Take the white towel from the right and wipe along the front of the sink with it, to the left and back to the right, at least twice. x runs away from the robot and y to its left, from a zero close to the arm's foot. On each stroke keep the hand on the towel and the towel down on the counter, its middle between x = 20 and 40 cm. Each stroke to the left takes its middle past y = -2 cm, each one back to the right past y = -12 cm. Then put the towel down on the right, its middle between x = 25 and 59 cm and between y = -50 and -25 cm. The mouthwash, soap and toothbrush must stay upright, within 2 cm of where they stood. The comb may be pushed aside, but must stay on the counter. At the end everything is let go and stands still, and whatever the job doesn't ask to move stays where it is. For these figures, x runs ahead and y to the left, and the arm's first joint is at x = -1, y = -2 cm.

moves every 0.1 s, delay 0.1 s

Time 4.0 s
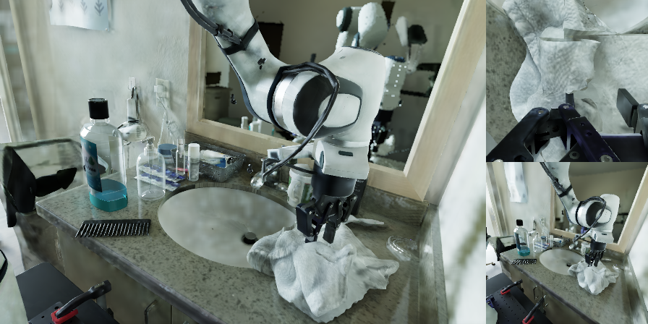C523 R545588362501600498584500554048e452461320

R494514503
R495514503502501502500
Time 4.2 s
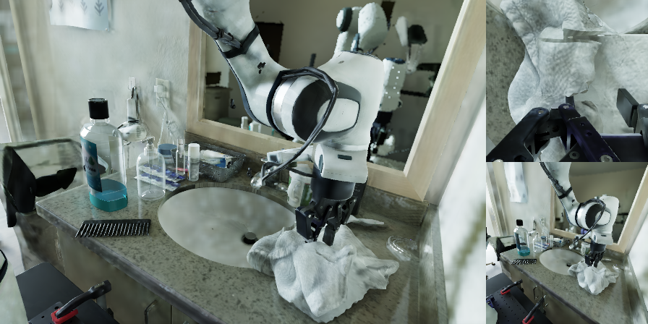C523 R545589362501600498584500554048e453461320

R495513503
R495513503502501501500
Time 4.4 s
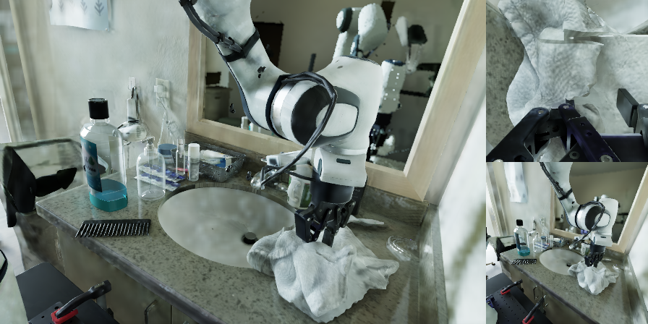C523 R545591362501600498584500554048e454461321

R495511504503501501500
R495509504503501501460
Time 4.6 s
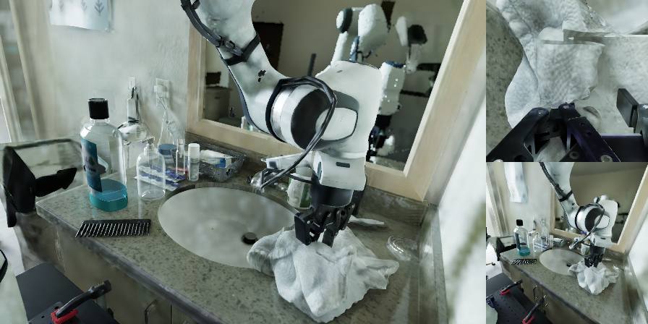C523 R545592362501600497584500554048e455462321

R494506503503501502460
R494504503503501502460
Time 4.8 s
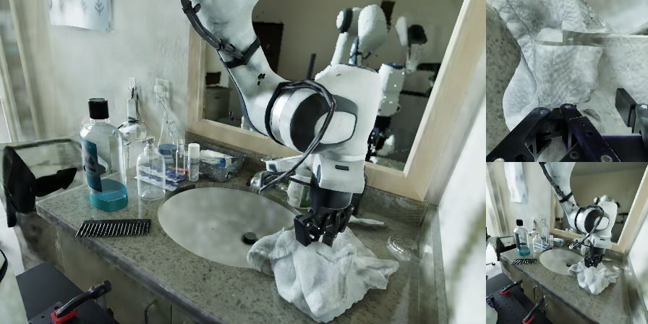C523 R545594362501600498584500554040e455462322

R494503503503501502464
R495502503502501501475
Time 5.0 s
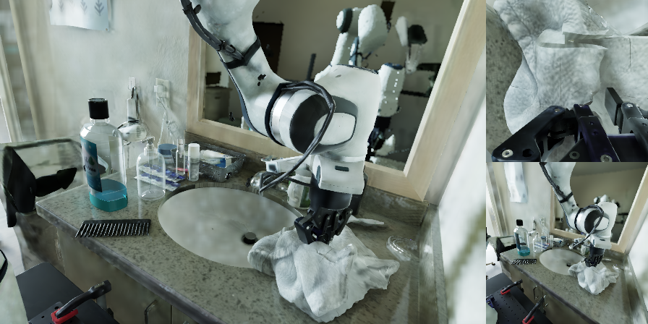C523 R545594362501600498585500553021e455462322

R495502503502500501482
R495502502502500501483
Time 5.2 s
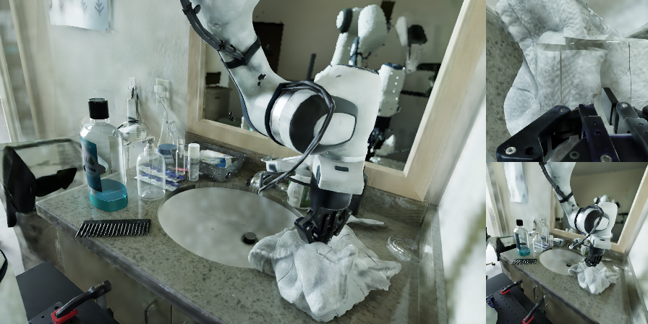C523 R545594363501600498585500553017e455462322

R495502501502500501483
R496502501
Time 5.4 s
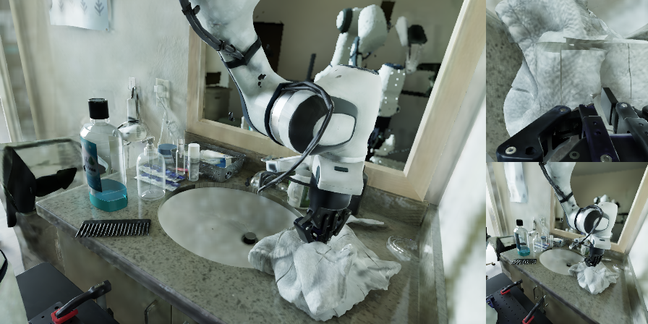C523 R545594363500600499585500552017e455462322

R496501500
R497501499
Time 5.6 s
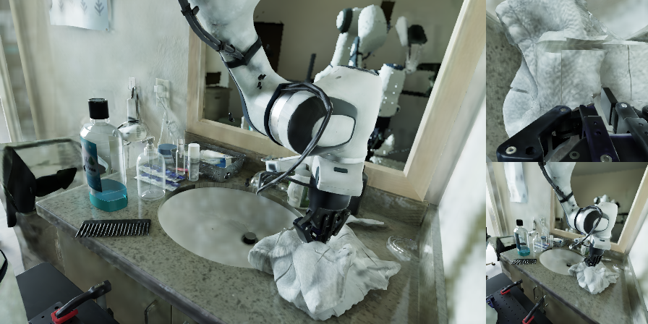C523 R545594363500600500585500552016e455462322

R497501499
R497501499
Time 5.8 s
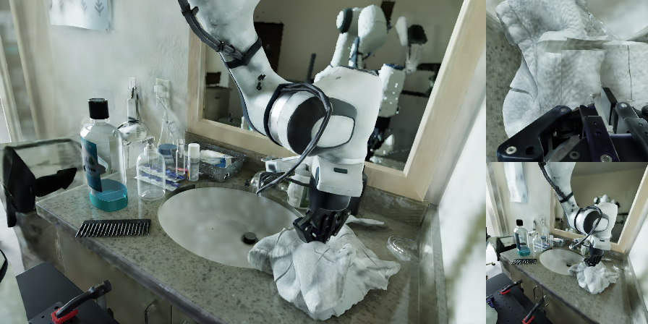C523 R545594363500600500585500552016e455462322

R497500499
R497500499
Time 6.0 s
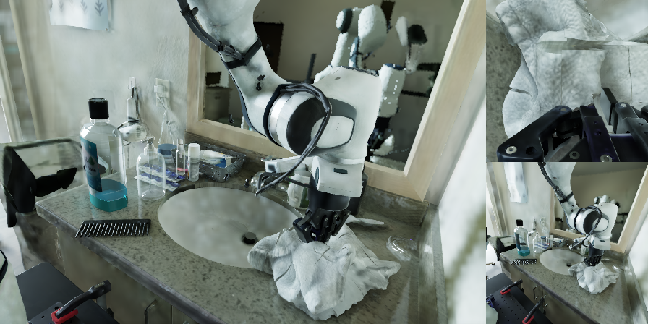C523 R545594363500600500585500553016e455462322

R498500499
hold
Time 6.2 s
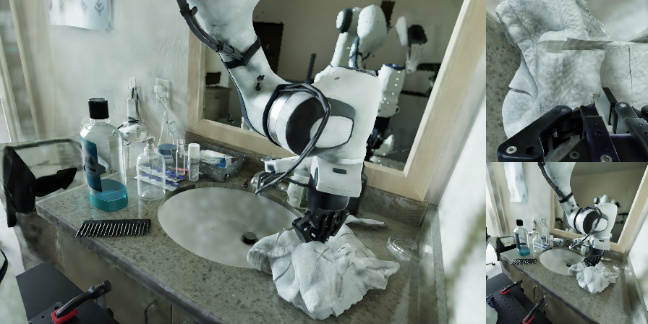C523 R544594363500600500585500553015e455462322

hold
hold
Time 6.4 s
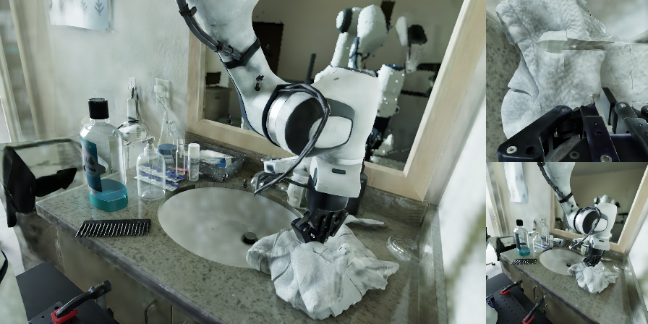C523 R544595363500600500585500553015e455462322

hold
hold
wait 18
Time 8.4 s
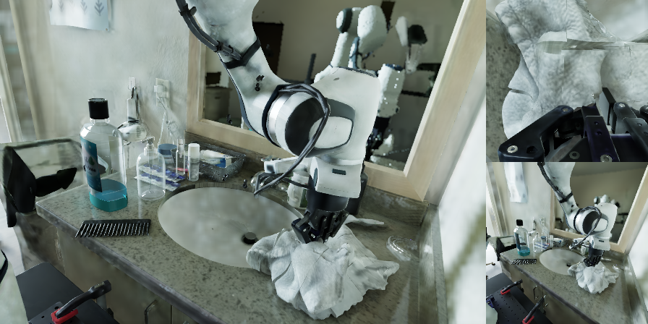C523 R544594363500600500585500553013e455462322

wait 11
R492499498
R485498496
R470497493
